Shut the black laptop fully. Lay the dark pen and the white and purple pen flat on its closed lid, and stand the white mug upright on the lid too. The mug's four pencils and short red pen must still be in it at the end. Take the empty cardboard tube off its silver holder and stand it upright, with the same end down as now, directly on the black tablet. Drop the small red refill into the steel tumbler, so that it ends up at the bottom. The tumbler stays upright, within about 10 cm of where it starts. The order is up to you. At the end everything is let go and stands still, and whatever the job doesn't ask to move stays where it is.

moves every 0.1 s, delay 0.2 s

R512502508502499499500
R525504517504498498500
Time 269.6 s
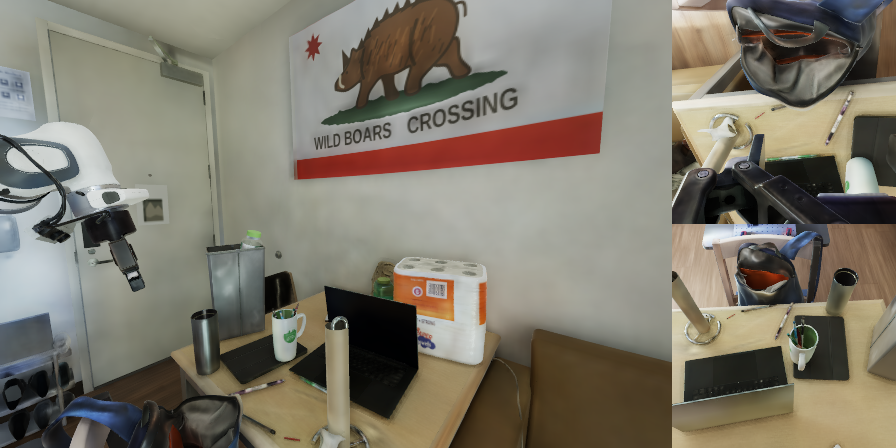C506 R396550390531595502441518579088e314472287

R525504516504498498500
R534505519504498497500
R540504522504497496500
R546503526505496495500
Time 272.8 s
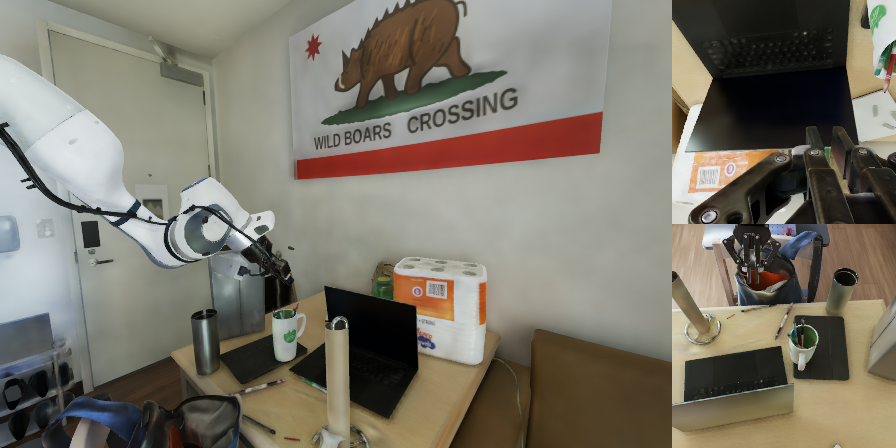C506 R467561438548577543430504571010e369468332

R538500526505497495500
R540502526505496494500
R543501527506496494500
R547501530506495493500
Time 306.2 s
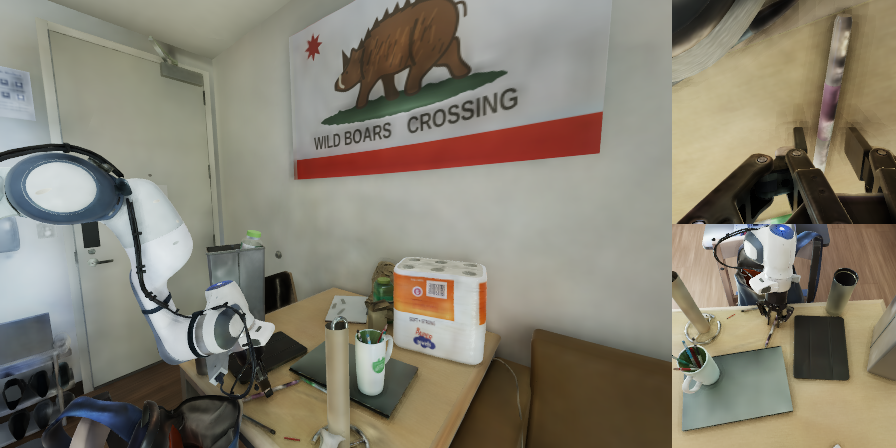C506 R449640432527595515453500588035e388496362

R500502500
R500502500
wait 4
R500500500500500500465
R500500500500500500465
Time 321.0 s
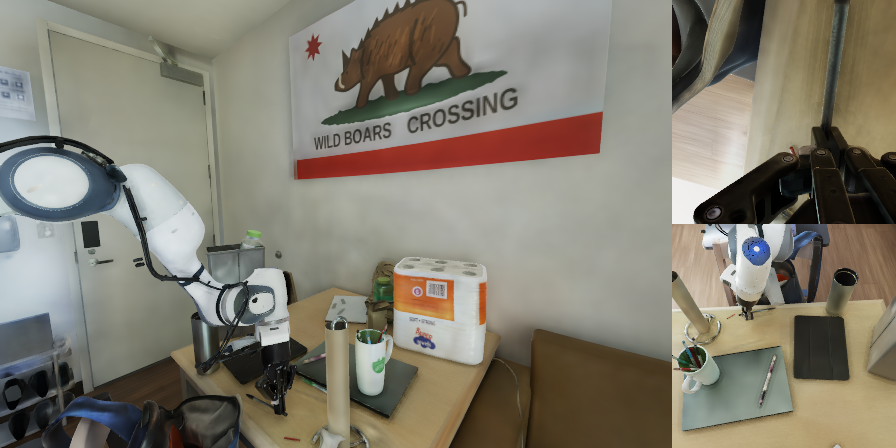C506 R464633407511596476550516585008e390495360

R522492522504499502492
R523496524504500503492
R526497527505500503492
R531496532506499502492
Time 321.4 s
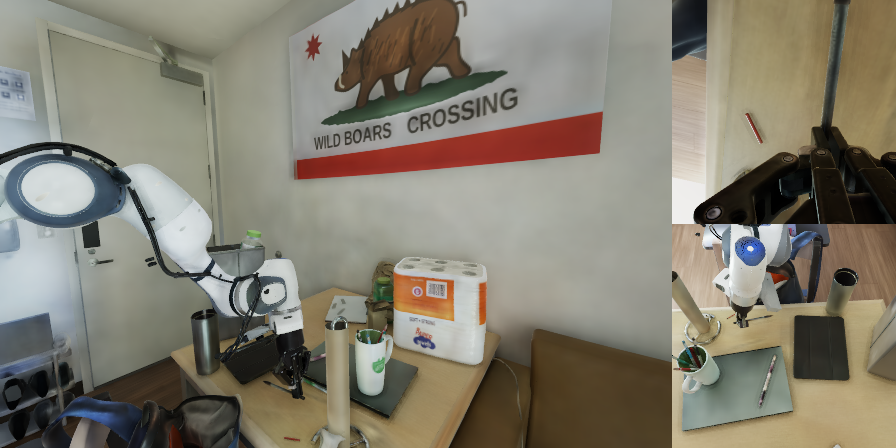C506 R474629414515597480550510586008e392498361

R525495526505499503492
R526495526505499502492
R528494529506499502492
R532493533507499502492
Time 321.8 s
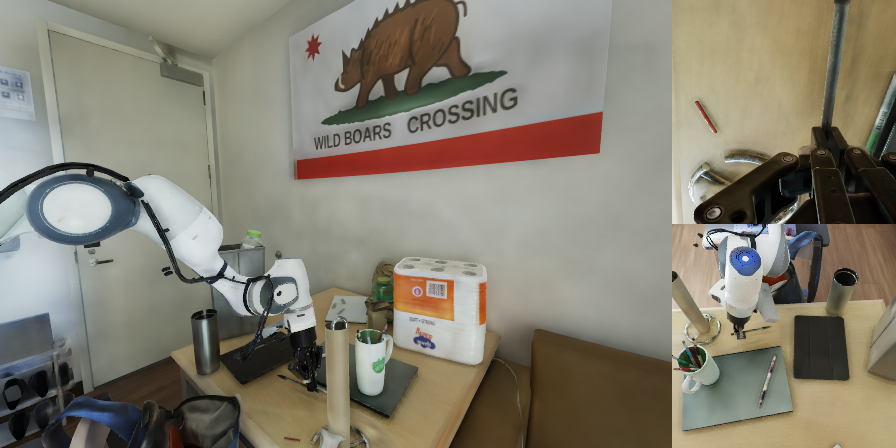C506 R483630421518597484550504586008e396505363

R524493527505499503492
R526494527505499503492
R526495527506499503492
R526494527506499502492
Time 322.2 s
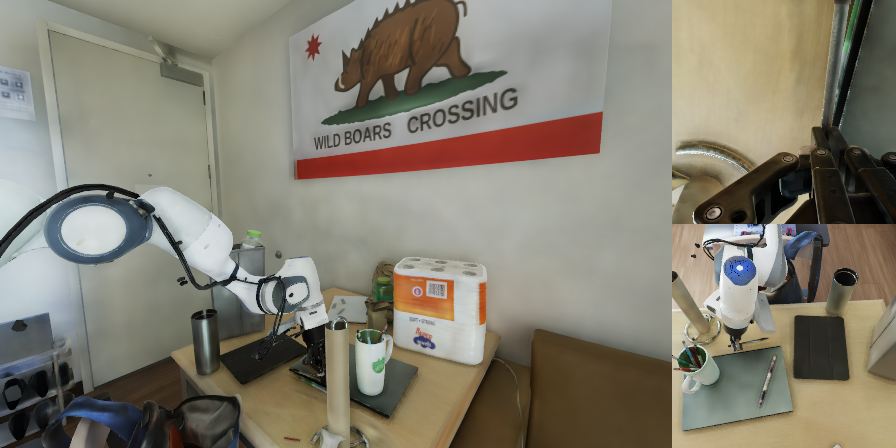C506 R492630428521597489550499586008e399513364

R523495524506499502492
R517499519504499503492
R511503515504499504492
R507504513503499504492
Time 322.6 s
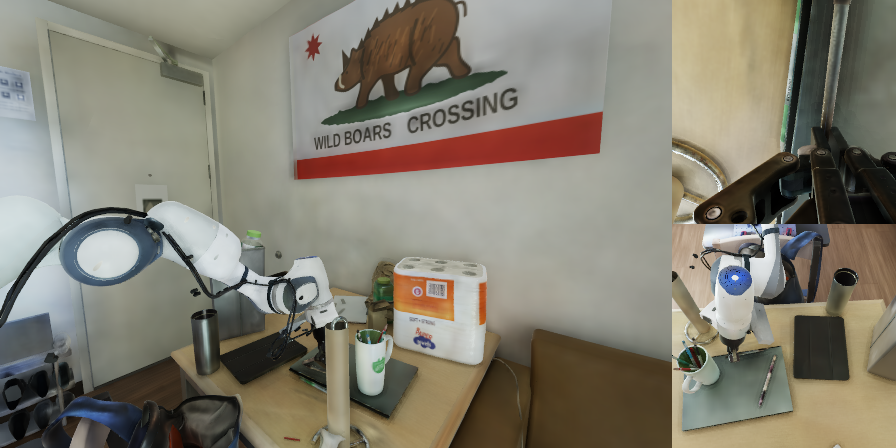C506 R499630434523597493550494586008e402521365

R505503510503499504492
R504500509503499504492
R502499507503499505492
R500498505502499505492
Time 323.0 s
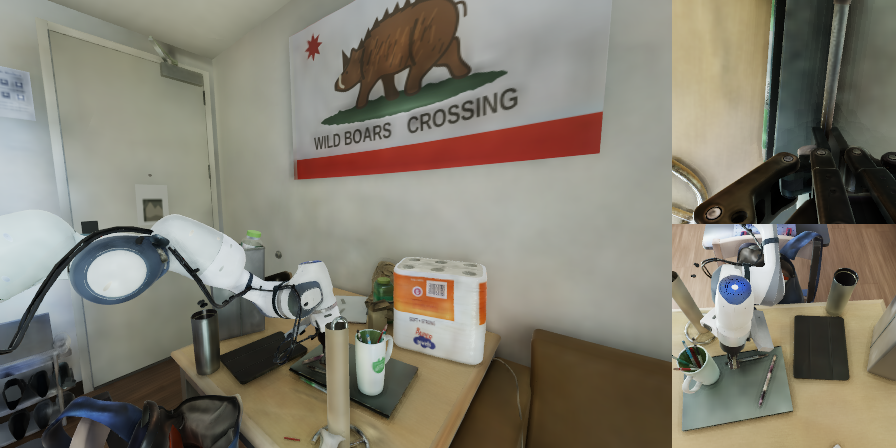C506 R502634437524597494550493586008e403528366

R499499504502499505492
R498499503502499505492
R497499503502499505492
R496499502502499505492
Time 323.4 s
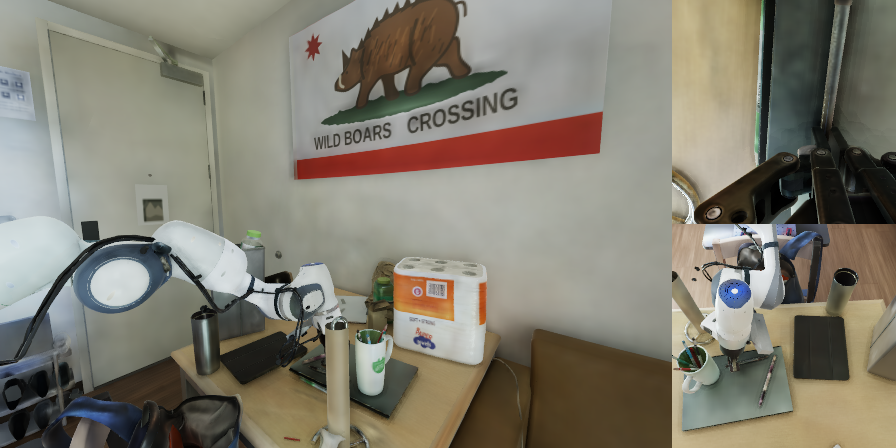C506 R503636437524597494550493586008e404531367

R496498502502499505492
R495499501502499505492
R495499501502499505492
R495499501502499505492
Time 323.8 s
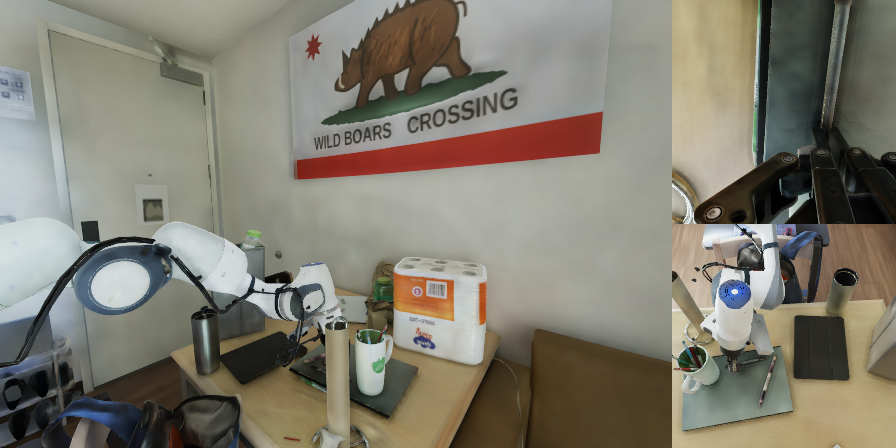C506 R504636438524597494550492586008e404532366

R495498501501499505492
R496498501501499504492
R497498501
R498498501
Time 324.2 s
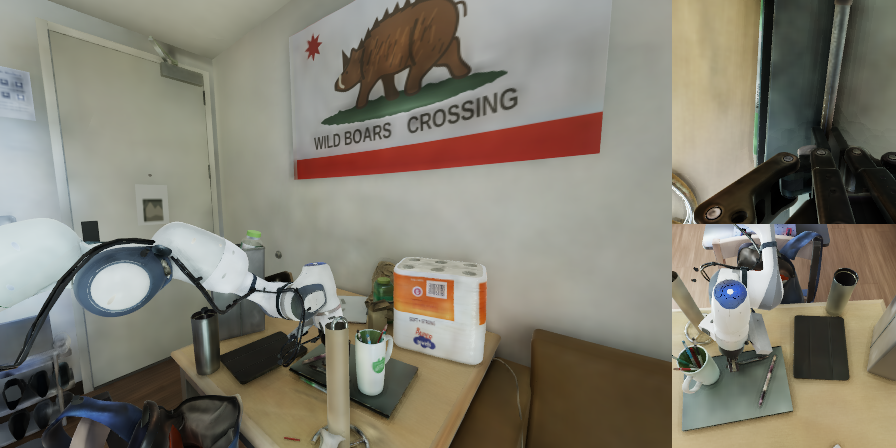C506 R503636438521598496550493586008e404532366

R499498501
R499498501
hold
hold
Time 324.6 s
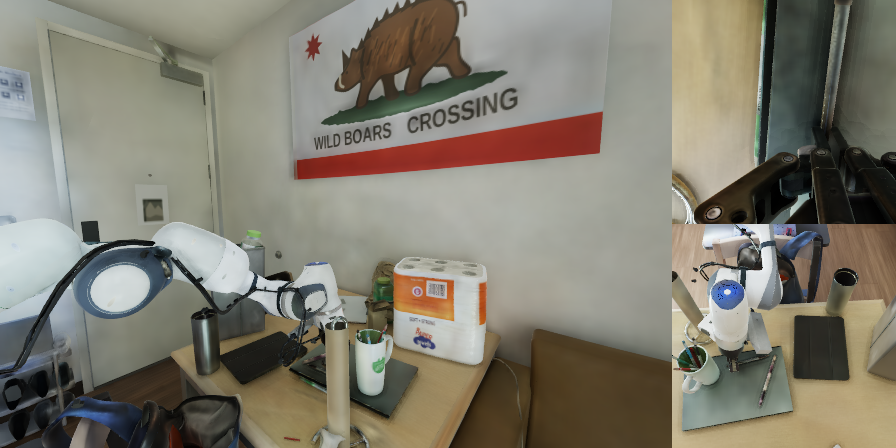C506 R503636438520598497549493587008e405532366

hold
hold
R501499500500500499518
R501499500500500499518
R501499500500500499518
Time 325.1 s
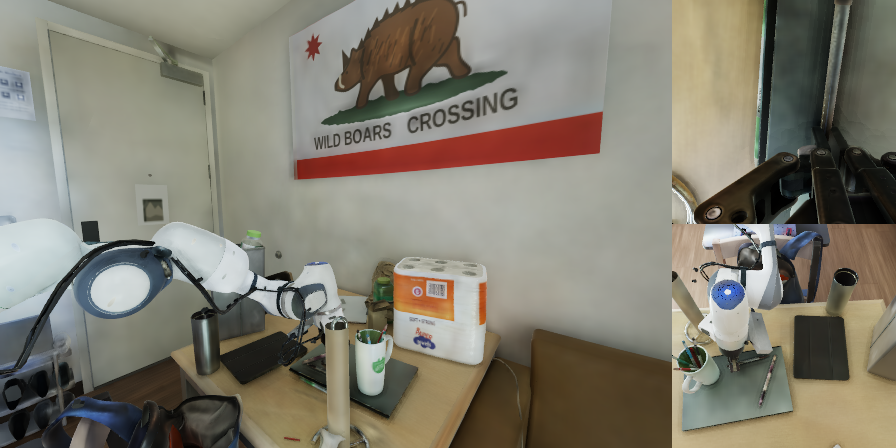C506 R502636438519598497549493587008e405532366

R501499500500500499509
hold
hold
hold
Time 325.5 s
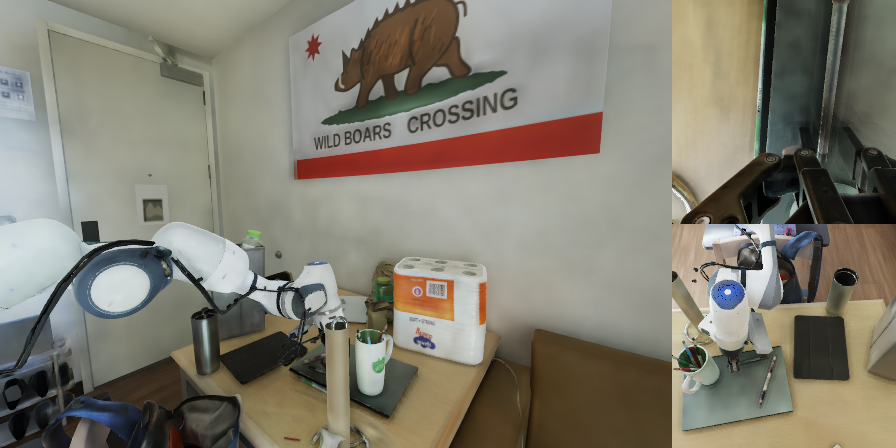C506 R502636438519598497549493587026e405532366

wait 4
R498486496
R496473492
R486473479499498501500
R476476466498495503500
R469483458498492505500
R464490452498491505500
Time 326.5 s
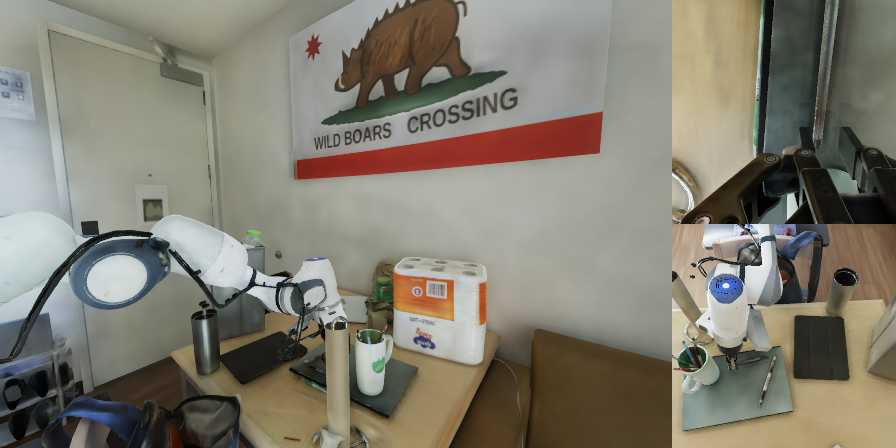C506 R503631437521598498549492587026e404527365

R461494450498490506500
R459496451499490506500
R457495452499489506500
R457494454500489505500
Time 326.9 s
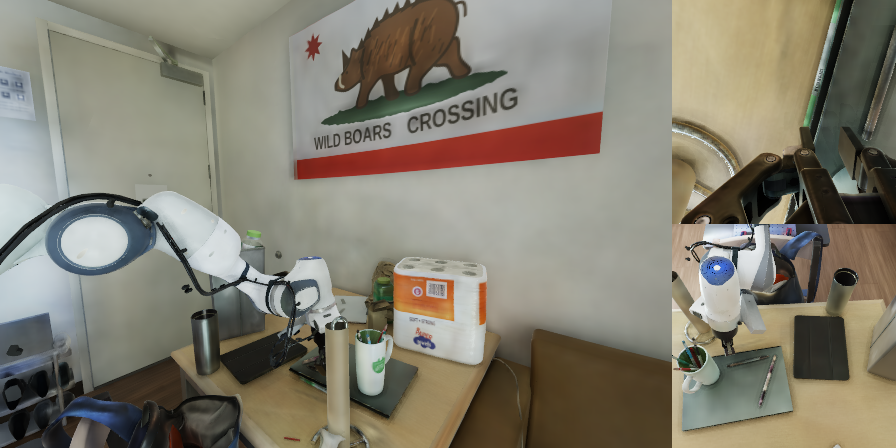C506 R497629426518598497542495590026e402513360

R457493455500489505500
R458493456500489505500
R458493456500489505500
R460493457500489504500
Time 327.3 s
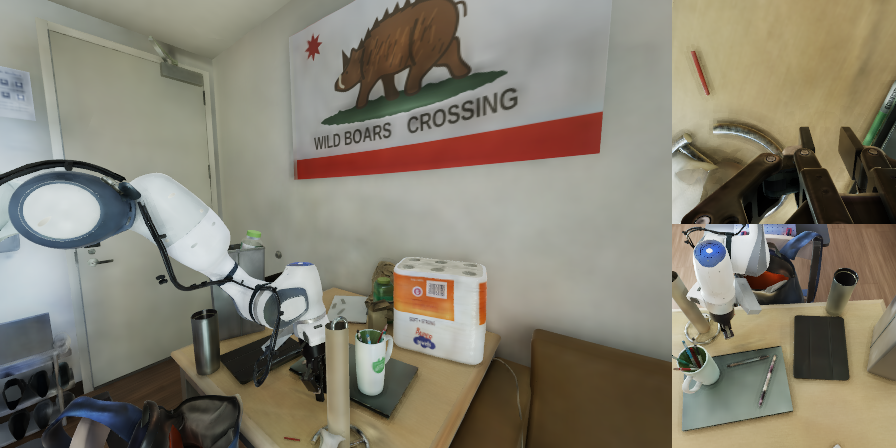C506 R488630413513599497534498594026e400502354

R462498458500489504500
R465503462500489504500
R469505468500490503500
R478510480501492502500
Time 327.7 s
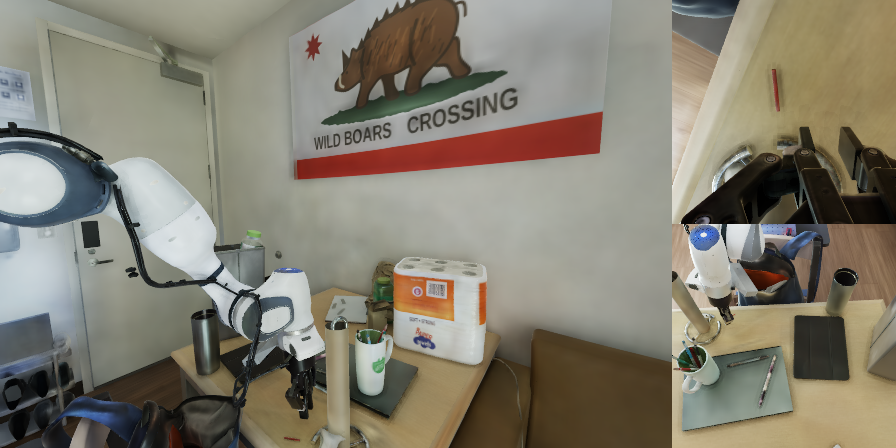C506 R479631400509600498526500597026e398494348

R485512490501495501500
R491513497501496500500
R495508501501497499500
R498509503501497499500
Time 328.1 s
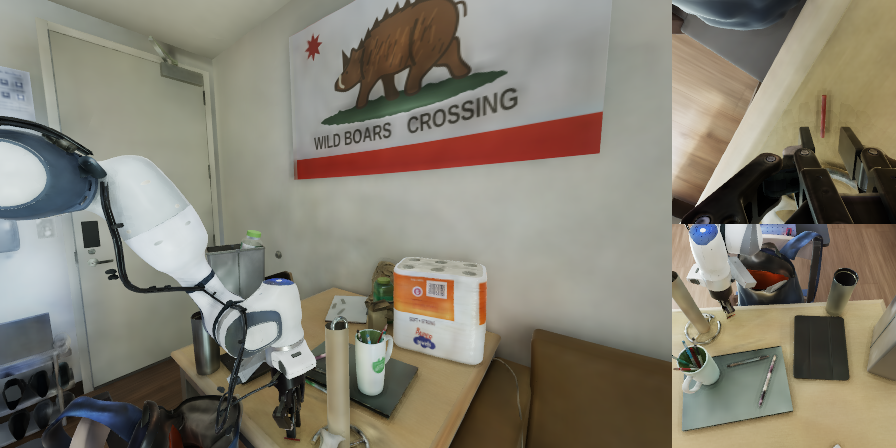C506 R473635393506600498521501598026e398492345

R500510505
R501511505
R502510505
R502508505
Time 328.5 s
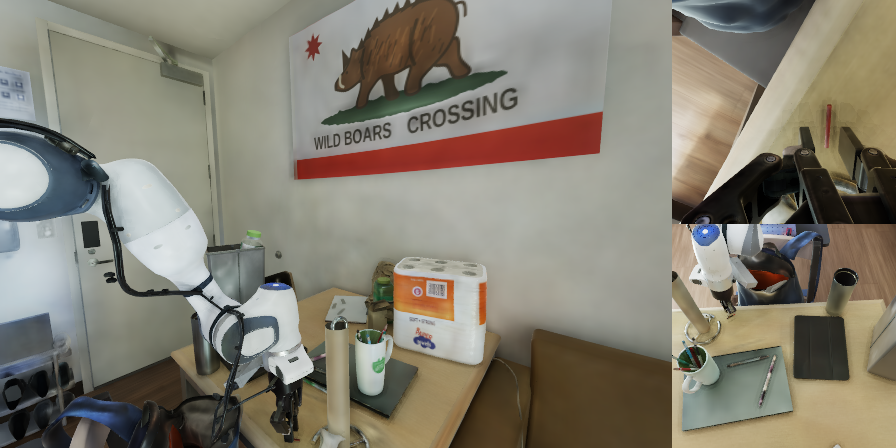C506 R472638393507600499521500598026e399492345

R503507505
R504506505
R504506505
R504506505
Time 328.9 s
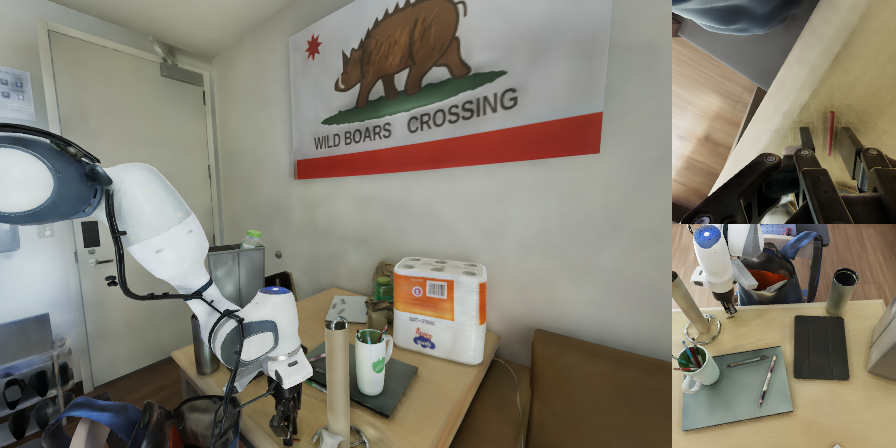C506 R471639393506600499521500598026e399494346

R504506505
R505507506
R505507506
R505506506
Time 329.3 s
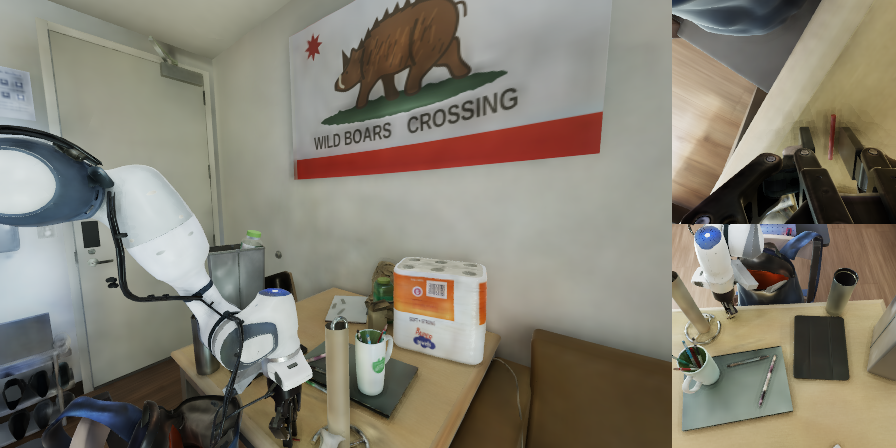C506 R471640393506600499520500598026e400494346

R505504505
R505503505
R505503505
R504503505
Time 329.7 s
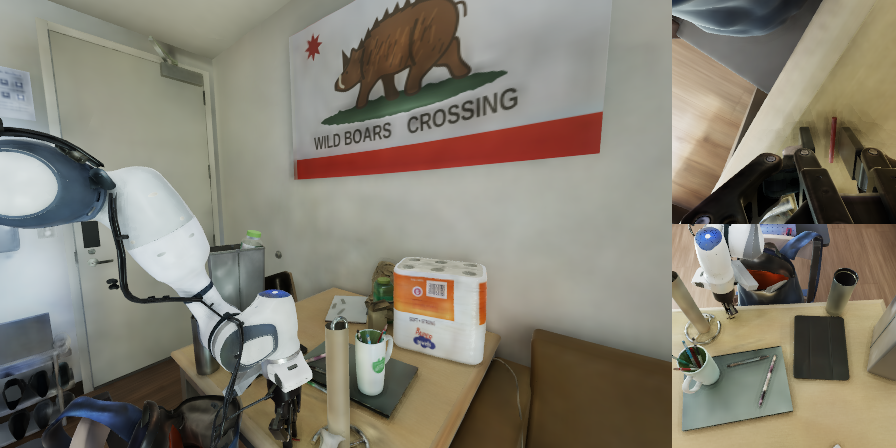C506 R471641393506600499520500598026e400494346

R504503505
R503503504
R502504503
R500504501
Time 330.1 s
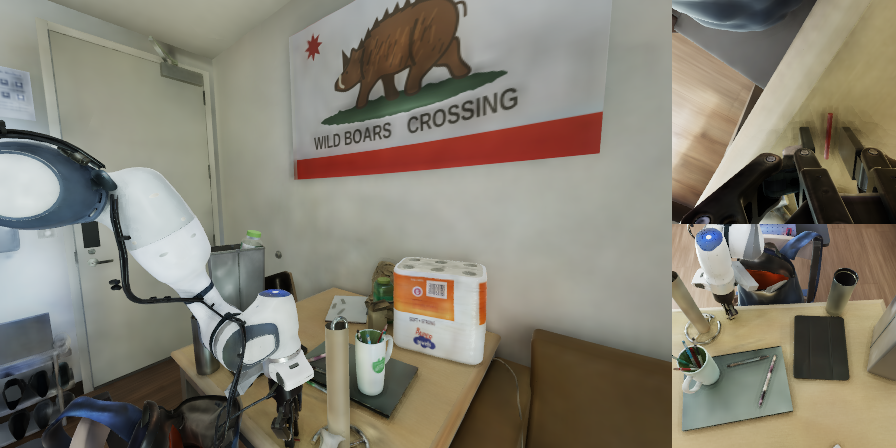C506 R472641394507600499518500598026e400495346

R499504500
R499504499
R499503499
R499503500
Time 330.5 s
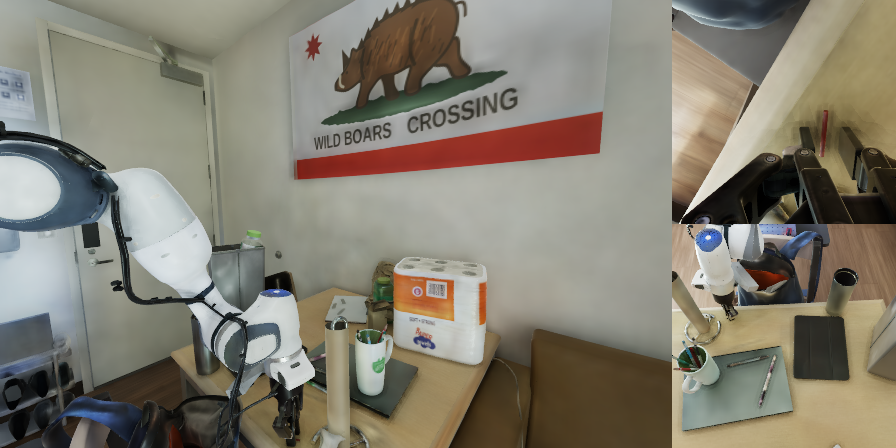C506 R473641395508600499518499598026e401495346

R499505499
R499507499
R499506499
R499506500
R499506500
R499506499
R499506499499501501474
R499506499499501501474
R498507500499501501477
R497504499499501501487
R496501499
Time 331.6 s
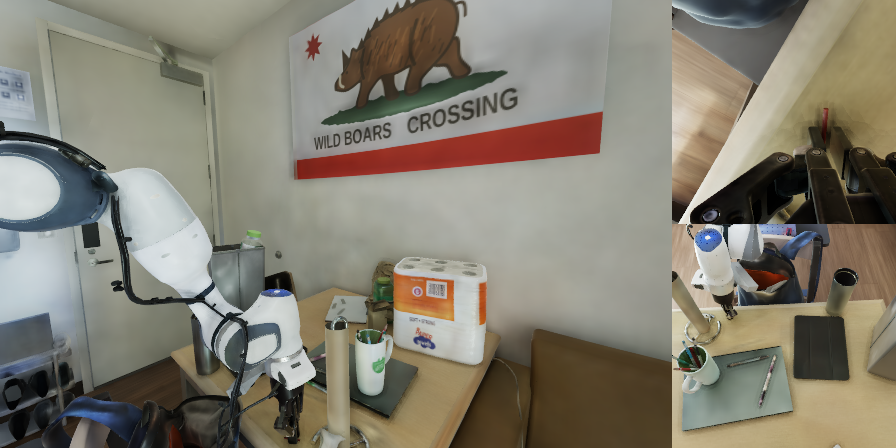C506 R473641394508600499518499598008e401495346

R496501499
R496501499
R496501499
R496501499
R496501499
R496501499
R494485500
R492469502
R483449509501494501498
R474430515502487501498
R462418518503481502498
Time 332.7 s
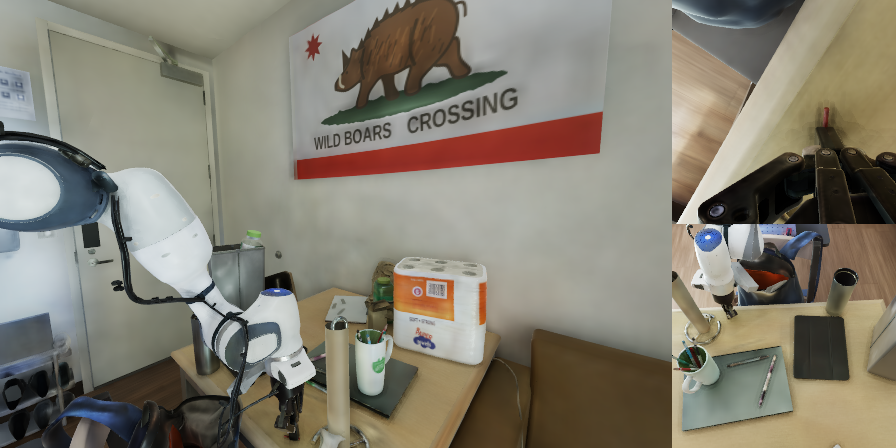C506 R473640396508600500518499598002e400494346

R464434507501485502498
R459436504501484502498
R453440508502482503498
R446437515503479503498
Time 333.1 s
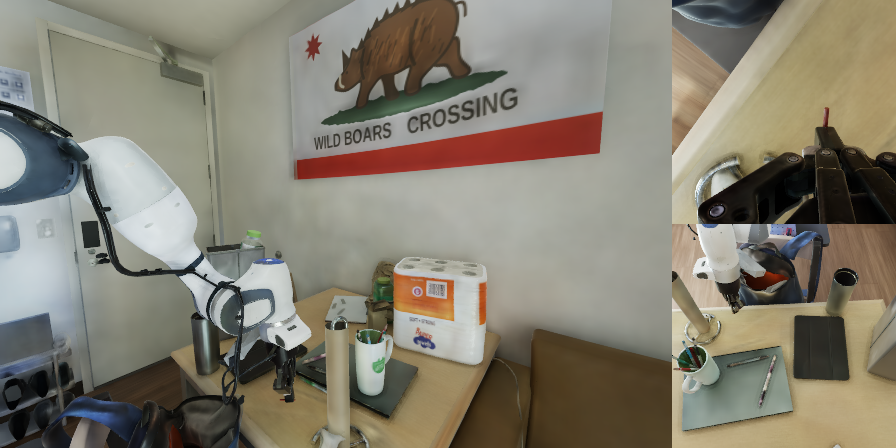C506 R469623405509599505504495600002e393486342

R439437521504478503498
R435439524504477502498
R437451520503479502498
R442462516502481502498
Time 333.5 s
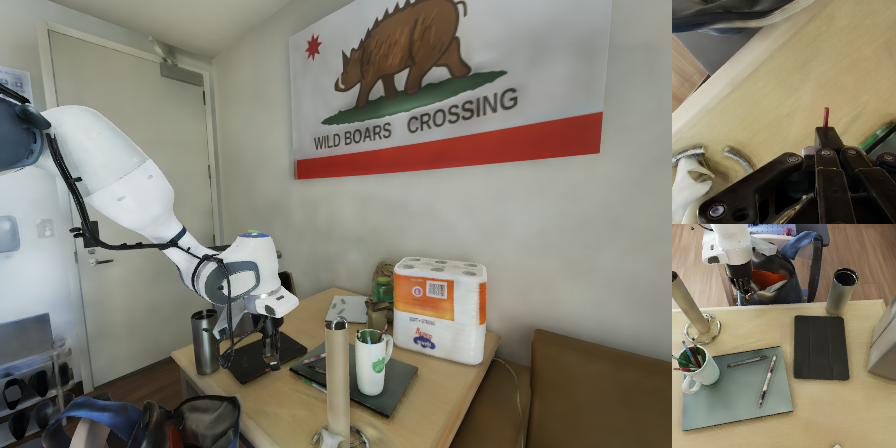C506 R459610413507599510487491599002e386478338

R448470512502483502498
R460478504501488502498
R460481506501488502498
R458482509501488502498
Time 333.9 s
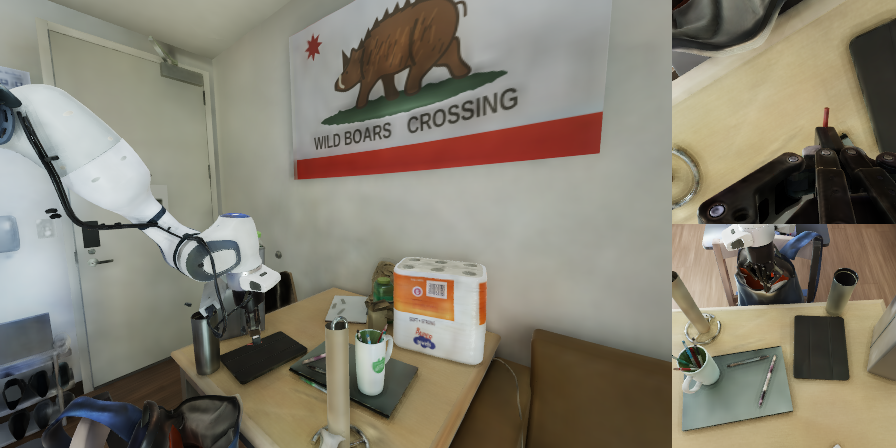C506 R444597425504598517466485593002e377473336

R453482514501486502498
R459484509500489501498
R459483509500488501498
R458483510501488501498
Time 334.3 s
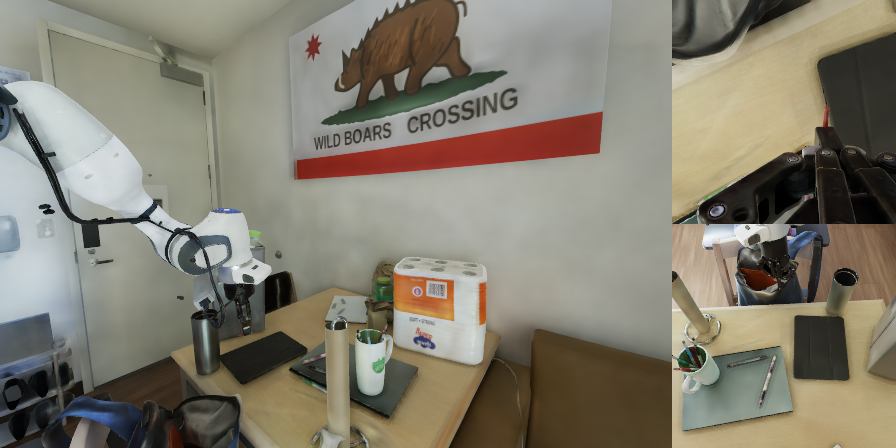C506 R435595432502598520456483588002e374471337

R454482514501486502498
R461484508501489501498
R460484510501489501498
R460484511501488501498
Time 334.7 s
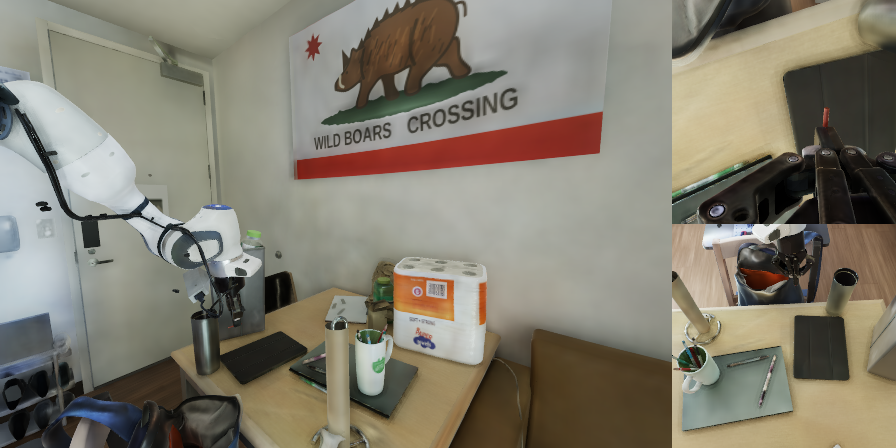C506 R425592439499597523446481582002e372471338

R456484515501486501498
R463485511501489501498
R463487513501490501498
R463490515501491501498
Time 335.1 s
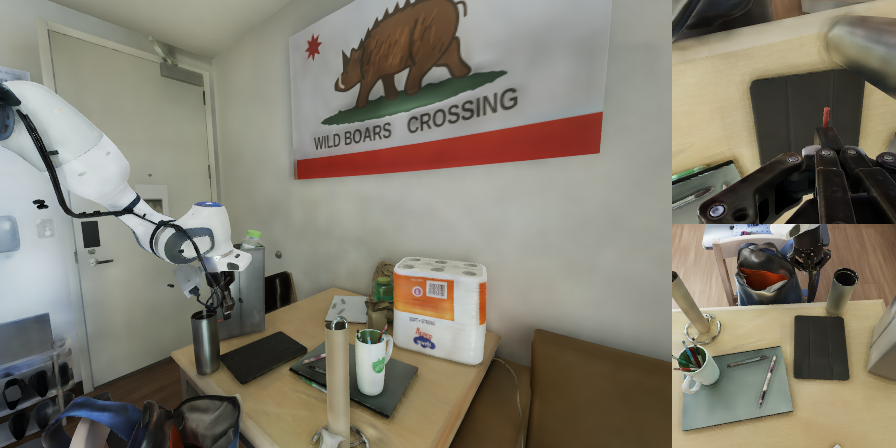C506 R415590446497597524438479575002e370470339

R460492518501492501498
R465494516500493501498
R469497516500495501498
R475501514
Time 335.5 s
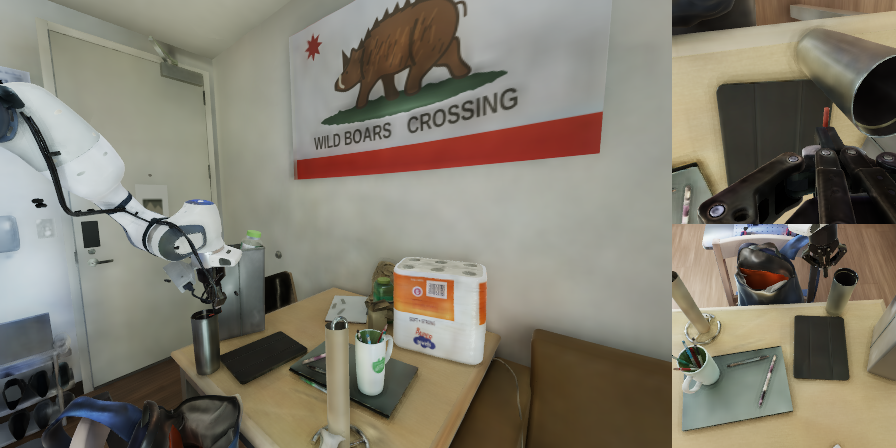C506 R406588452495597526432478570002e368470340

R478503512
R481503511
R484502509
R487501508
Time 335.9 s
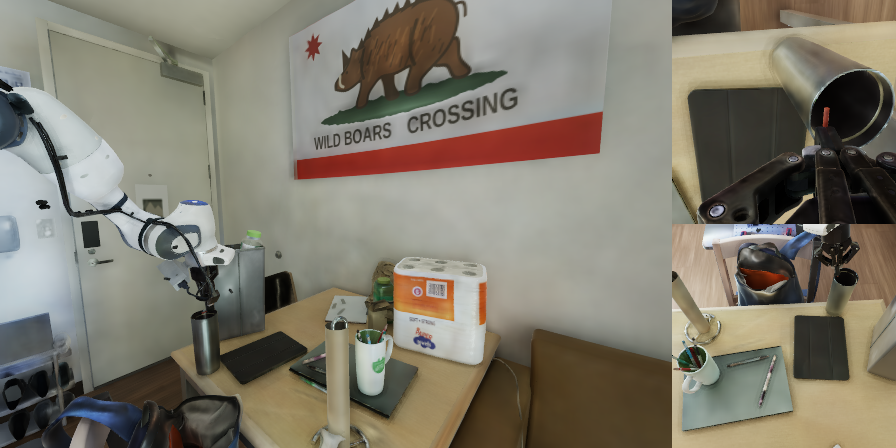C506 R398589457493596526430477567002e368471342

R489500506
R491500505
R491500505
R491500505
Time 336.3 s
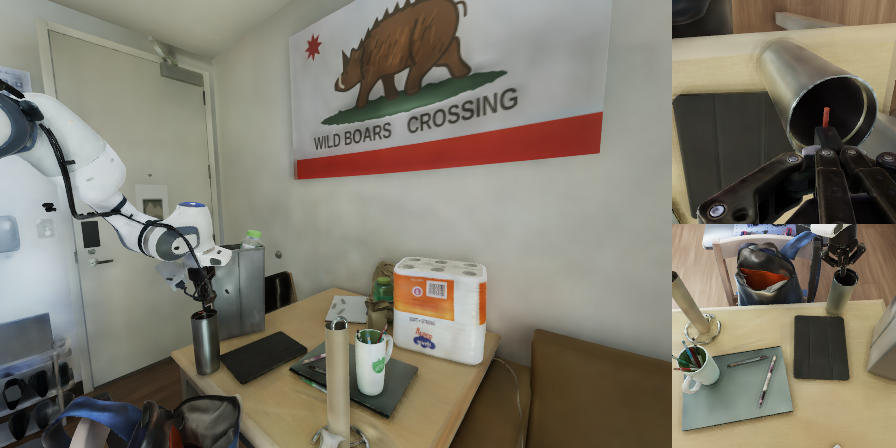C506 R395590460492596525430477567002e368472344

R492499503
R494498501
R497498499
R498497499
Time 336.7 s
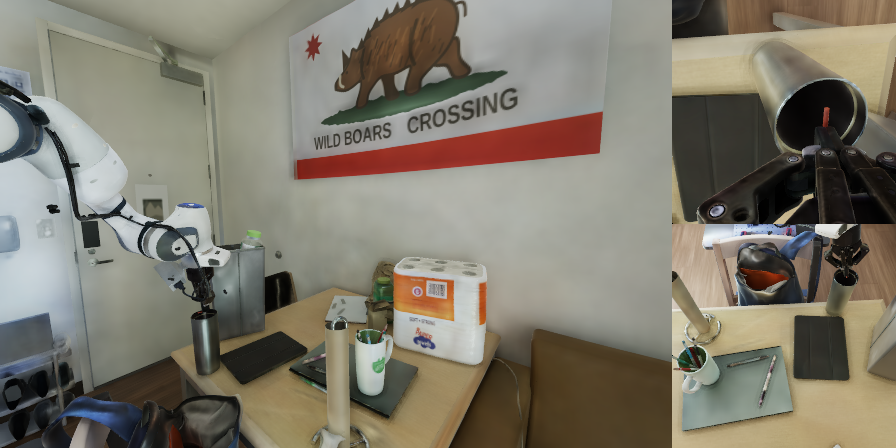C506 R393591461492596526430476567002e369473345

R498497498
R498497498
R499497497
R500497497
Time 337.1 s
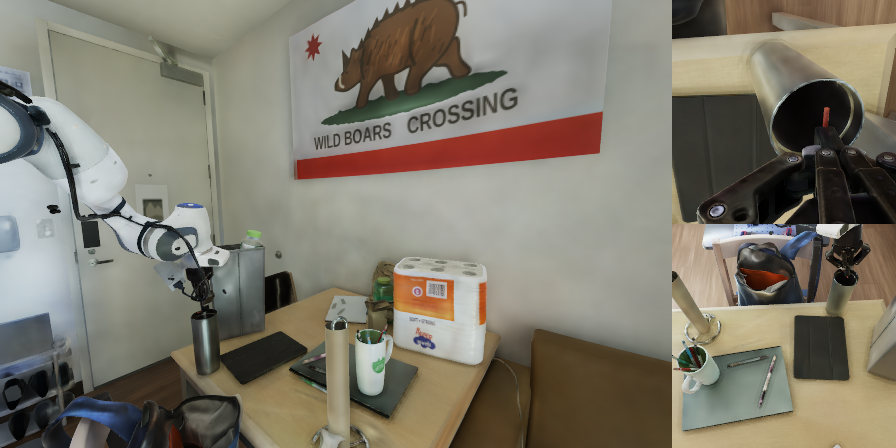C506 R392591462492596525430476567002e369473346

R501497497
R501497497
R500498497
R500499496
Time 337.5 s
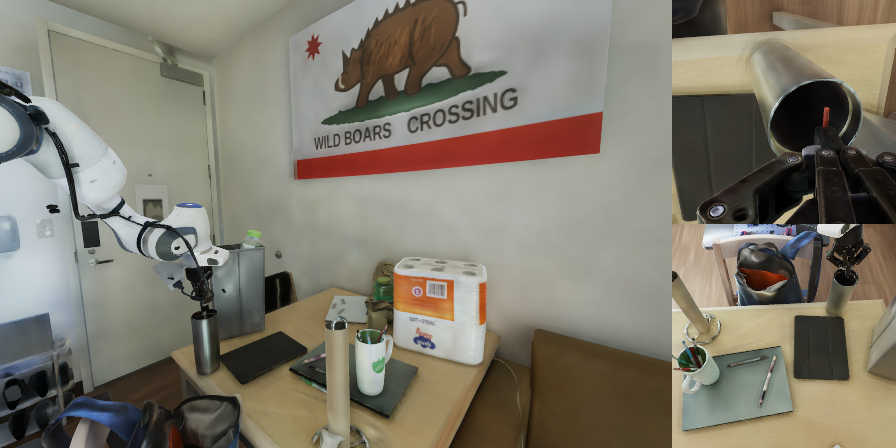C506 R392591462493596526430477567002e368473346

R499501496
R499502496
R499502496
R499501497
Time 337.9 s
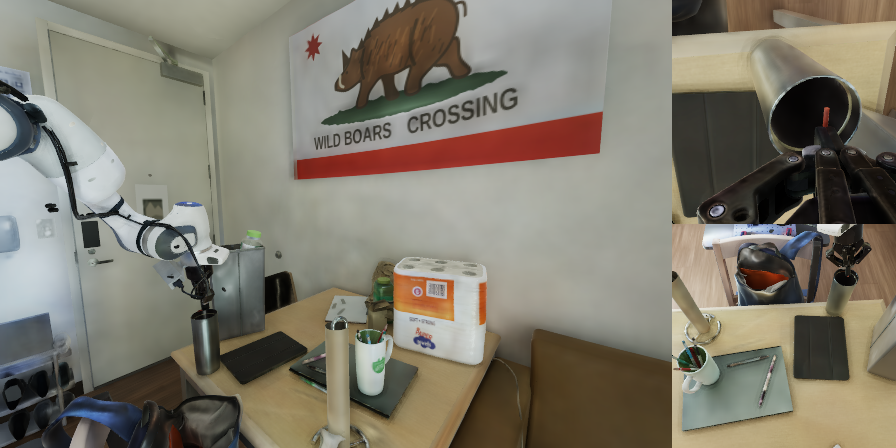C506 R392590462493596526430477567002e368473345

hold
hold
hold
hold
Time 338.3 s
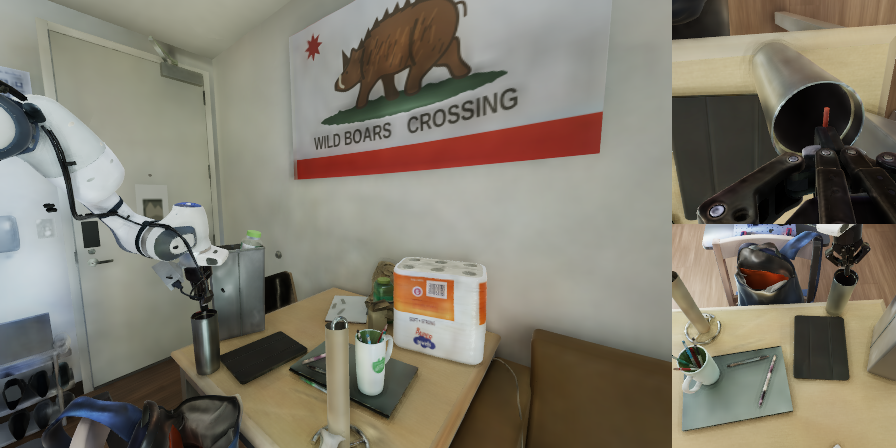C506 R392590461493597525430478567002e367472345

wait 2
R500500501500500500518
R500500501500500500518
R500500501500500500516
R500500501500500500506
hold
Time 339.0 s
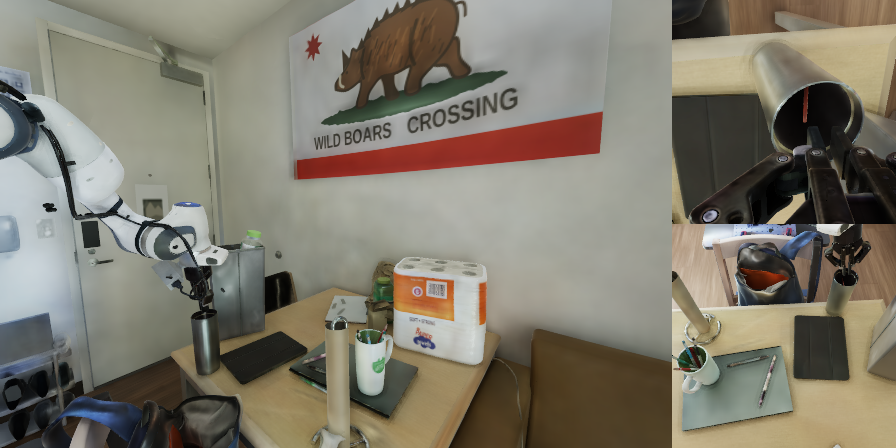C506 R392590461493597525430478567017e367472345

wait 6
R507487496500501499500
R514474491501502497500
R530463480501503495500
R542458468501504493500
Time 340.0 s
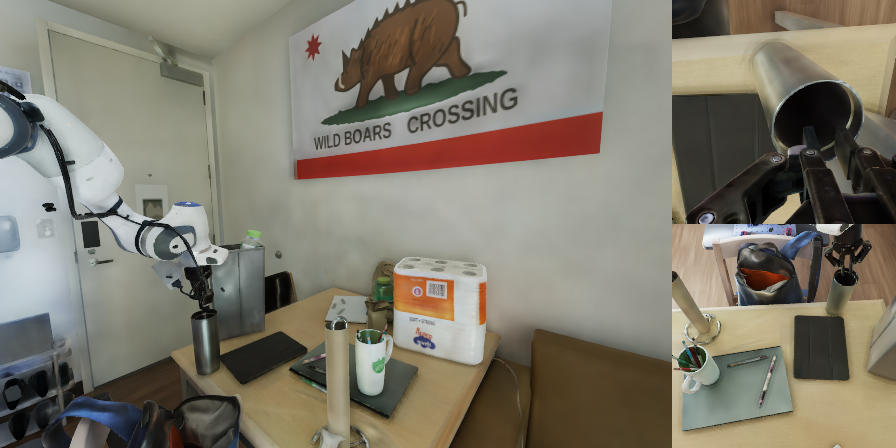C506 R393589461494596526430478568020e367472344

R545465461500503493500
R541475460500502494500
R536484461500501495500
R522492471
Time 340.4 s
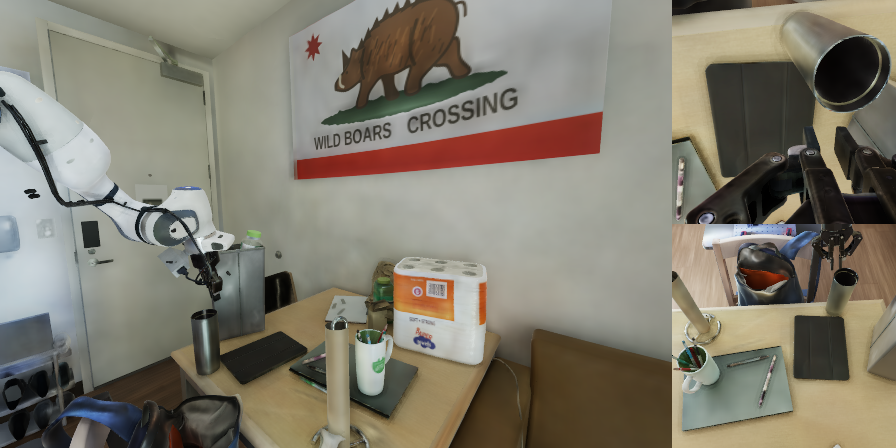C506 R406578455503596527432482571020e362468338

R522493473500500498500
R525491474501500498500
R531489472501500497500
R524491477
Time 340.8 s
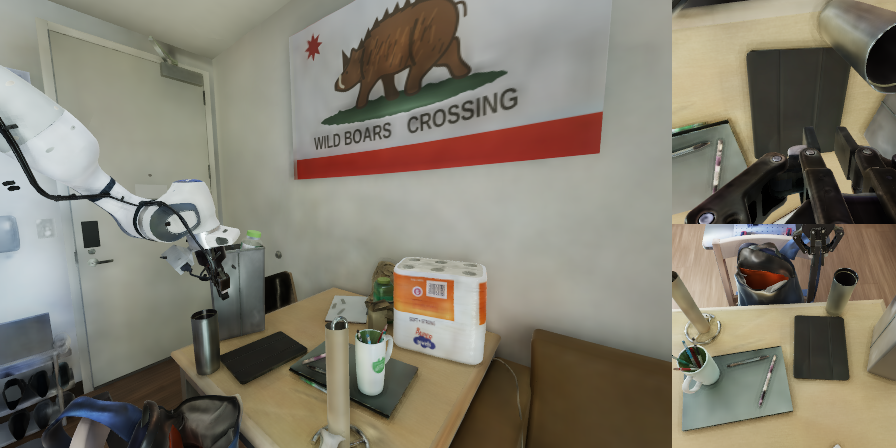C506 R415574447508596527433486572020e359466333

R525491477502500497500
R526490476502500497500
R531489473502500496500
R525491479502499497500
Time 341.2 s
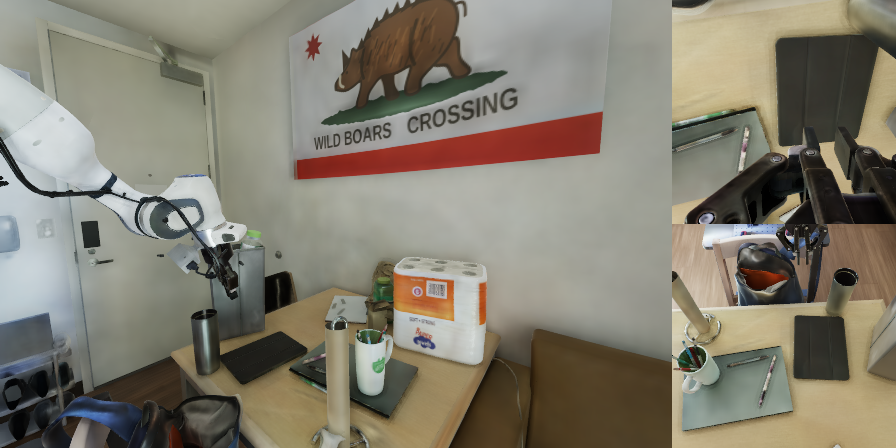C506 R425571440512596527434488574020e358465331

R526491479503500497540
R528491478503500496540
R532490475503500495540
R525492480503499496538
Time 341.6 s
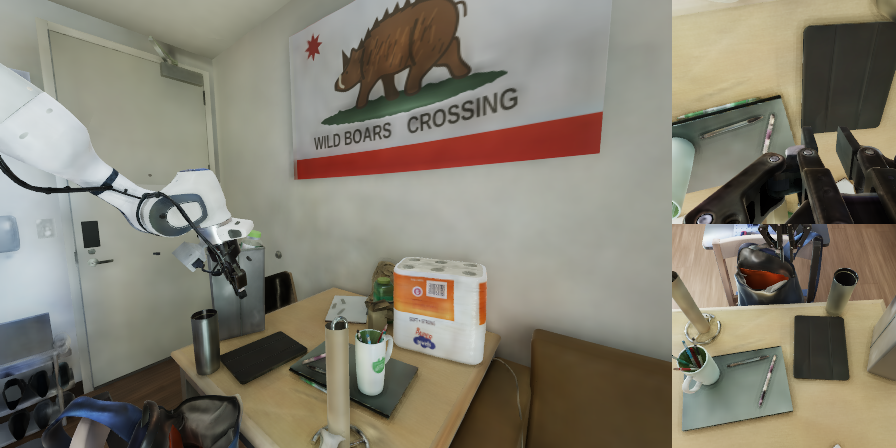C506 R434568433517595526435490575027e356464328

R526491480503499496528
R528491479503500496519
R534489476503500495509
R527492481502500496500
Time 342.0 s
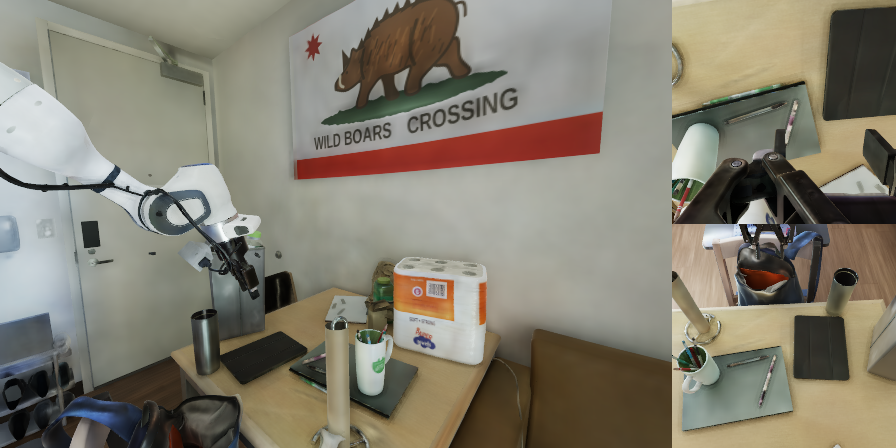C506 R443565426521594527436493576065e355464326

R528492480502499496500
R529491480502499495500
R535489477503499494500
R528491482502499495500
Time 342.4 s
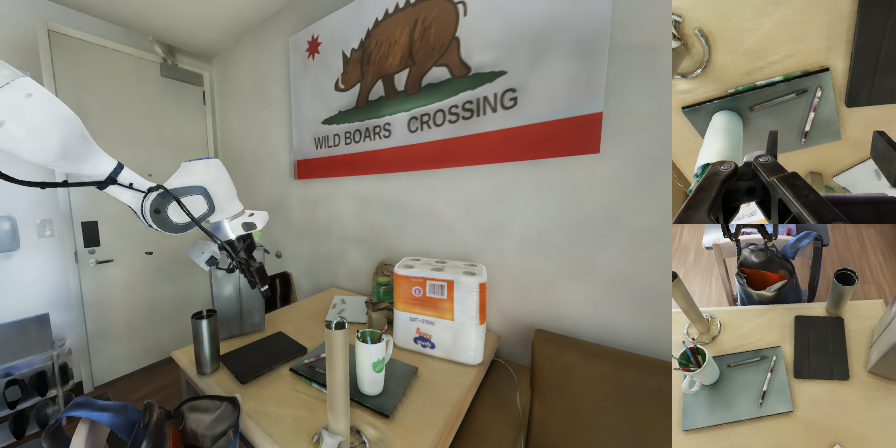C506 R452562419525593527437494578070e355464325

R529492481502500496500
R531491481502500495500
R537489478502500494500
R531491483502499495500
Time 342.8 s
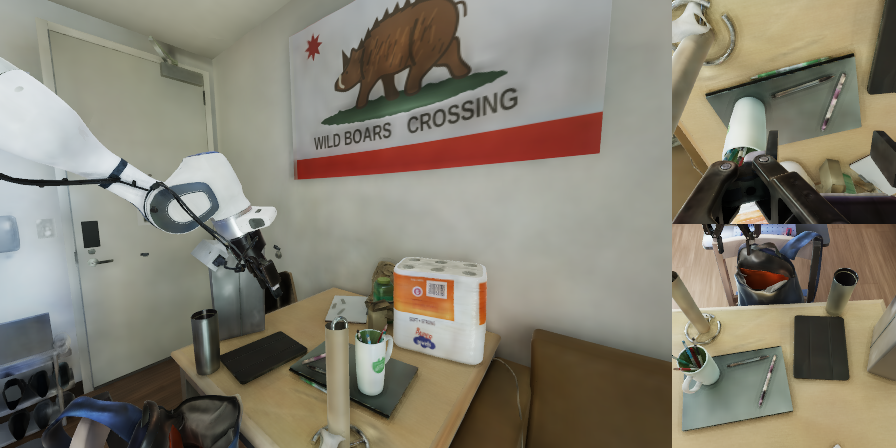C506 R461560413530591527439496579070e356463323

R533492482502499495500
R535493482502499495500
R540494480502499495500
R533496485502499496500
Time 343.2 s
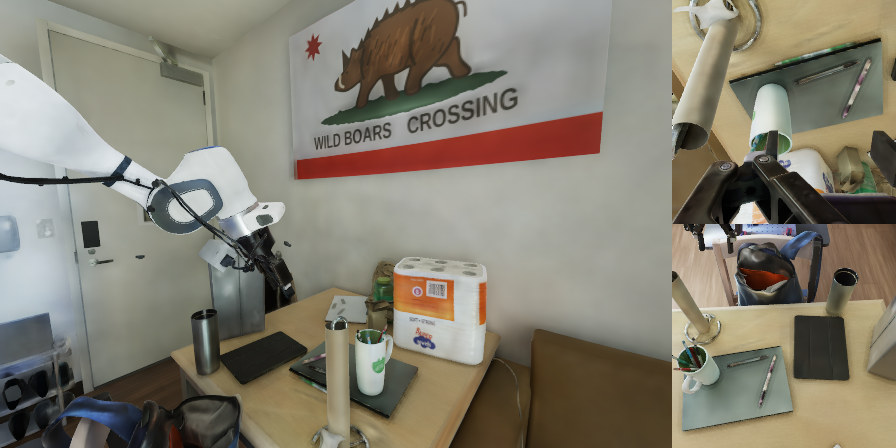C506 R469557405535590528440499580070e356463322

R536500486502498497500
R539503486502498498500
R543504484502498499500
R539505488
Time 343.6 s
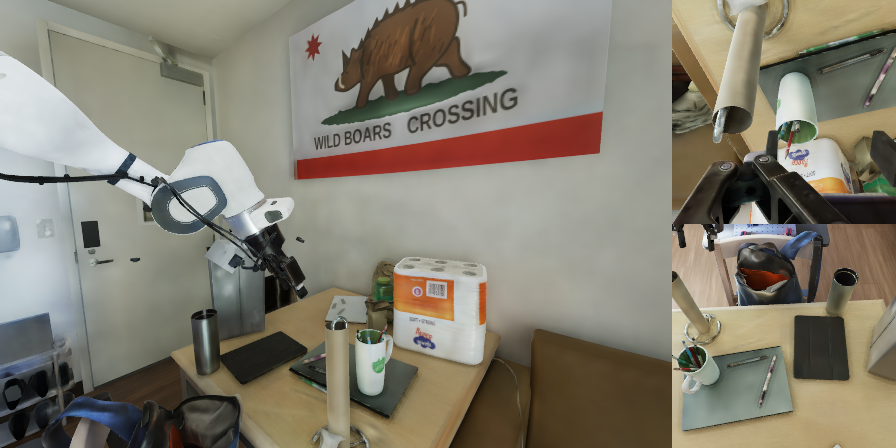C506 R478555398538588527441501581070e358464322

R536506490502498499500
R531507493502497500500
R528507495502497500500
R526506495501497500500
